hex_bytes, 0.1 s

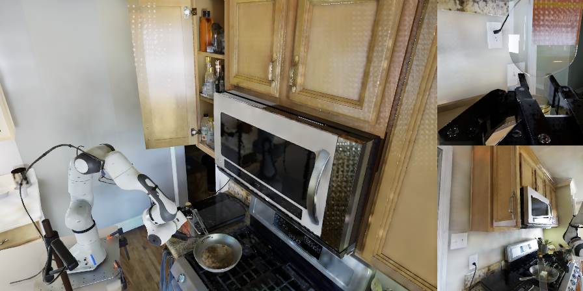R -184 980 1314, 36 16 92, -93 -2 37, 26. Camera 1243, -1 41 91, 100 1 0

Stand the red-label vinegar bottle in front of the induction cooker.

865801807800800800FFF
